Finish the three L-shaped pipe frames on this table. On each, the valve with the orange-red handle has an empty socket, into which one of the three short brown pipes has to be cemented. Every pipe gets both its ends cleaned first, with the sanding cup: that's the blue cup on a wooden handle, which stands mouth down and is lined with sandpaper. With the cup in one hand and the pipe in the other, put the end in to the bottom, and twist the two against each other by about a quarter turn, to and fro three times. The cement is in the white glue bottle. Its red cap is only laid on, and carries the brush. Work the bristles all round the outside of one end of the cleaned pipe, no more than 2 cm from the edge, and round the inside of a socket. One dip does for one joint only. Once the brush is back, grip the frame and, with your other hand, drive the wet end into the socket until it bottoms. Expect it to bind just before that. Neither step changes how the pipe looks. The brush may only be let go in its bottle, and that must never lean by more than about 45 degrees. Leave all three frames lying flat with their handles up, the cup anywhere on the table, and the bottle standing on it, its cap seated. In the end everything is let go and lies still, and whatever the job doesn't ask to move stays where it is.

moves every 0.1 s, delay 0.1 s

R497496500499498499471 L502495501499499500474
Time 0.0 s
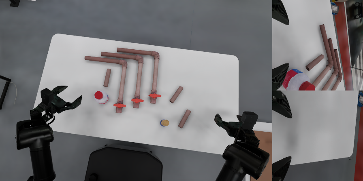C578 R621728270511578561599493491097e567675166 L416725302545561565584495446096e403684179

R494491499499497499472 L504491502499499501474
R488485498498493498469 L509480505499498501460e491497508
R483482496497490497481 L512474506498497502471e489496513
R478481496495486495492 L518472509497496503483
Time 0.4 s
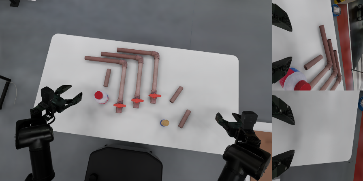C578 R618724270508579560600492498067e570674164 L418721303542564564586494450064e403684181

R474483495494484494500 L523475512496495503494
R471489494494483494500 L527484514496495502500
R469495493494483494500 L529492515497495503500
R468498493494482494500 L531502514496494503500e519496526
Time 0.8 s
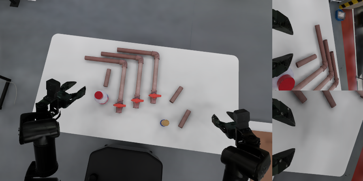C578 R607718268501583555597485521062e576669160 L425714307534570563590495457053e406683191

R468497493494482494500 L532506513495494502500e522495526
R468497493494482494500 L531507513494494502500
R468497494494482495500 L530508514495494503500
R468497494494482495500 L530509514495494503500
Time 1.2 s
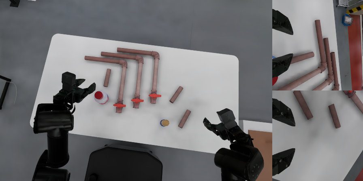C578 R594717265494588547587481546062e582664157 L436718312524576561594496467053e415681200

R469496494494482494500 L529512512494494503500
R468495495495482494500 L528514512494494502500
R469495495495482494500 L525515512495494502500
R468495495494482494500 L520514510495495502500
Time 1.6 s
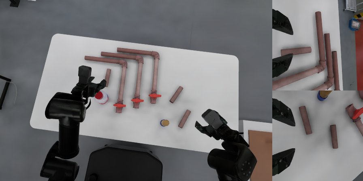C578 R581716262490592538571480567062e588658159 L447723317515581556597499476053e424677209

R469495496494482494500 L518512509495495502500
R468495496495482494500 L513508507497496501500
R469495496495482495500 L509506504498498500500
R468495496495482495500 L504504502
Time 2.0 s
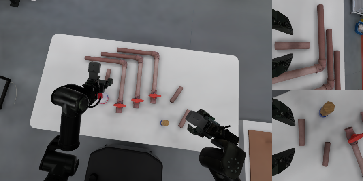C578 R568714260489596527551482584062e591653165 L453728320509584553598500483053e425673215

R469494496495483494500 L503501501
R467495496495482494500
R467495497495482495500 Le488498504
R467497496495482495500 Le485498504
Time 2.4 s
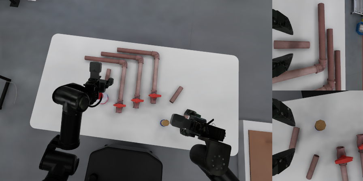C578 R555713257491598516527487595062e591651173 L454729320510585552599499483053e425672216

R468498497495482495500 L496500501
R470500497495484496500
R475500498496487496500e496492523
R479501498497489497500e498490520 Le486498504
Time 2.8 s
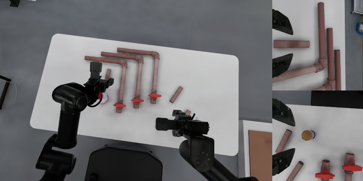C578 R543713255495600507503494600062e589651181 L455729320510585552598499483053e422672217

R489499500499493498500 L497500501e483497504
R491500500499494498500 L496501500
R490501499498494498500
R489501499498495499500e499491513
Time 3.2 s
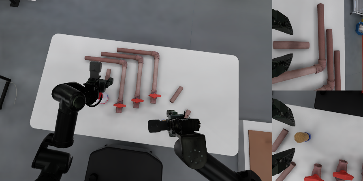C578 R538713255497600503493496600062e588648186 L454729320509585552599500483053e418671218

R491501499499496499500e501488512 Le484496504
R495499500499496498500 Le482495505
R493500499499495498500 L496502500
R492501500499495499500
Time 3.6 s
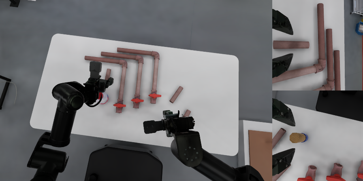C578 R535713254499600501487499599062e587646190 L454728320509585552599500483053e415670219

R494501500499497499500
R497500500e501491507 Le487496504
Re502491505 L498500500e488496504
R501498501 L496501500
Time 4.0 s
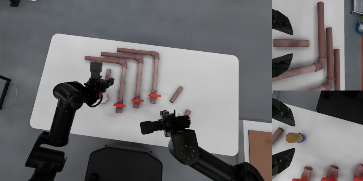C578 R533714254500600500483500599062e587645192 L455728320510585552599499483053e414670219

hold
hold
hold
hold
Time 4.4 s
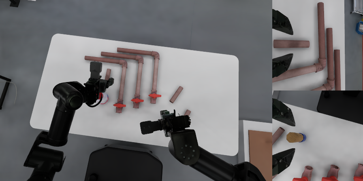C578 R533714254500600500483500599062e587644193 L454729320510585552598499483053e413670219

hold
hold
hold
R503506500 L501505502499500501500
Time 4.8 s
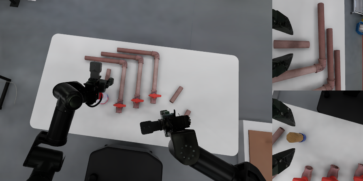C578 R533714254500600500483500599062e587644193 L454729320509585552599500483053e412669220

R505511501 L501509504497500501500
R508518500499501500500 L503513505495500501500
R509519501499502500500 L503512506496500501500e500485516
R508518500e502498498 L503511505496500500500e497486515
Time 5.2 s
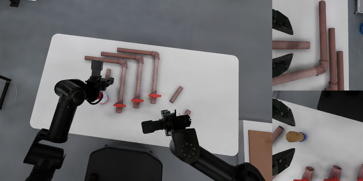C578 R535718255500600500484500599062e587645192 L455733322508587548599500483053e414667223

R505512500e502496500 L498509503497500501500
R504509500 L500506502
R503508501 L502506500
R502509500 L502506500
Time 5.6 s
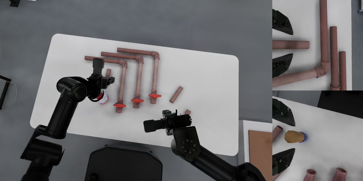C578 R537723255500600500485500599062e587644192 L454736323508589546599500484053e413663227

R501510499500501500500 L502506500e497495504
R500508499 L502505500e496495505
R500508498 L498505500
R500508499 L499506500
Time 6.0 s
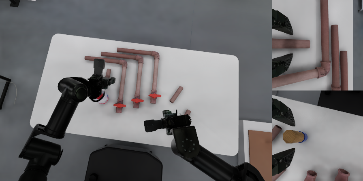C578 R537725255500600500486500599062e587645191 L455738323508589546599500484053e412662227

R499506499499500500460 L500504500499500500460
R499503499499500500460 L500501500499500501460
R499501499500500501460 L502499500500501500460
R500501500500500500464 L502500499500501500474
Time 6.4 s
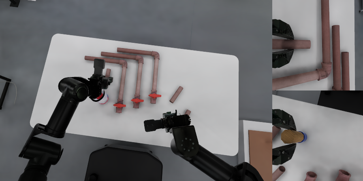C578 R537727255500600500486500599034e587646191 L454739323507589545599500484026e412662228

R500501499500500500468 L501500499500500500476
R499501499500500500468 L500501499500500500476
R500501500500500500468 L501501499500500500476
hold
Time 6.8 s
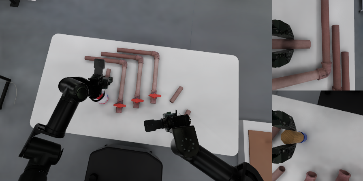C578 R537727255500600500486500599032e587646191 L455739323507589545599500483025e412662228

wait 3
R499494501502500501490 L502494499500500497490
R498488502503501502490 L503488499500499495490
R497477505507503504490 L504477500500497491490
R497470509510504506490 L507468499499496488490
R495469510513504507490 L510462498499495484490
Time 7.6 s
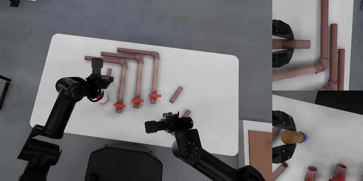C578 R536721257496600507488493599032e589645188 L457733322515588544598491485025e411663226

R494471511515506508490 L513460498500495481490
R492480509515506509490 L517467496500495481490e489508489
R492487509515506508490 L519473495500495481490e491509488
R492492508515506508490 L521481493499495482490
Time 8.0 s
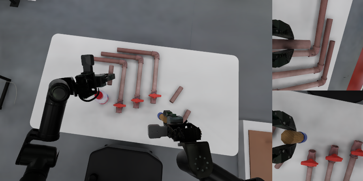C578 R533711262486595529498470596032e593643180 L464718320534582546593465492025e408666223

R491492508516506509490 L523484492499494481490
R492493508515506509490 L527485491499495480490
R492494507515506509490 L526485491499495480490e498512482
R492493508515506509490 L525484492499495481490e496511483
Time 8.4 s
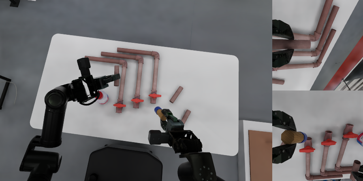C578 R529708267478583552511449585032e595646170 L475711318552571548581441499025e408671216

R492494507514506509490 L525486491499496482490
R491493508515506509490 L527486490499495481490
R489493507515506509490 L527484491499495481490
R486492504515506509490 L526484491499495481490e500510481
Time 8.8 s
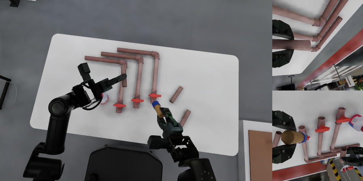C578 R526704272474563574528432568032e593650160 L487703314567553552559420506025e410677208

R484490503515506509490 L526484492499495480490e497508483
R482488500515505509490 L527488488499496482490
R481486499515505509490 L528487488498496481490
R481486498515506509490e480523480 L525486491499496483490e505506485
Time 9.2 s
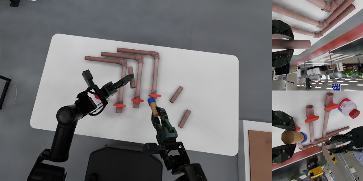C578 R519698273474541588542423548032e589657153 L497696311575534556534407510025e411680201

R479486498515506509490e476525481 L519488494499496485490e499504490
R487494498508504506490 L512495494500499493490
R489496502506503505490 L508498495500500496490
R490491506509503505490 L505495499500499496490
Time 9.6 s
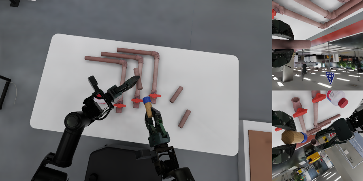C578 R513694273477525594551421534032e582663148 L502694309577524559521403512025e412682197

R488493504508503505490 L505497498500499496490e487497503
R492496505506502503490 L503498499e481495507
R493496506505501503490 L502501498
R495496507504502502490 L503497500
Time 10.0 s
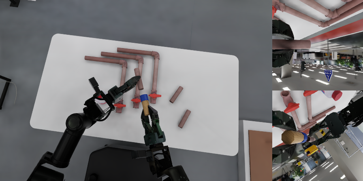C578 R510691275479514597557421524032e578668148 L503694309577521560517402512025e409681197

R495495507504502502490 L501496501
R497496505 L500497501e488495507
R498497506 Le486494508
R498496507502500500490
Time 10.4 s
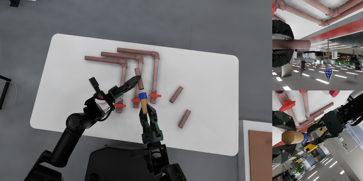C578 R508691276481510598559422520032e575670149 L503693309577521560517402512025e407681198

R498496507
R499497505
R500497503 Le493497504
R500498501 Le493497504
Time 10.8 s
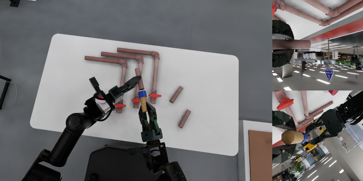C578 R507690278481509598559421519032e574671150 L504693309577521560517402512025e406680199

R500498501
R500498501
R500498501
R500498501
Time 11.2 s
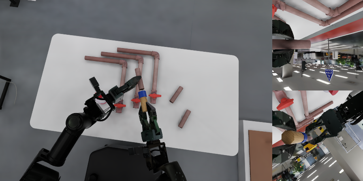C578 R508690278481509598559421519032e574671150 L504693309577521560517402512025e404680200

hold
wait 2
R500500502
R501500504500499500490
R500501507
